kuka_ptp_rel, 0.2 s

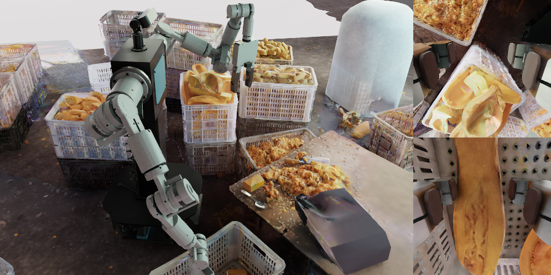R joints -54 58 -15 -41 94 25 -31, 337 -484 40, 5 6 -100, 64 -77 -2, 101. L joints -150 -79 116 -106 -63 149 -19, 456 417 723, -4 2 -100, -71 -71 2, 102. Camera 456 -1499 1675, -9 82 -56, 99 10 0

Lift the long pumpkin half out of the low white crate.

R: PTP_REL {A1 -0.71, A2 0.46, A3 0.73, A4 1.14, A5 0.62, A6 -0.09, A7 -1.35}
R: GRIP(100.1)
